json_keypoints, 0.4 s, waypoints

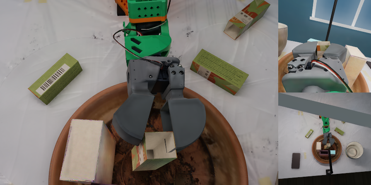R 308 5 111, 100 5 2, 5 -98 21, 28. Camera 363 -8 359, -42 -1 -91, 4 100 -3
{"arm": {"points": [188.4, -1.6, 109.1, 307.0, 28.2, 106.0, 309.3, -18.9, 116.1]}}

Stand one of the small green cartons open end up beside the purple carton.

{"arm": {"points": [188.9, -3.2, 103.1, 307.9, 21.0, 100.2, 309.6, -15.8, 108.2]}}
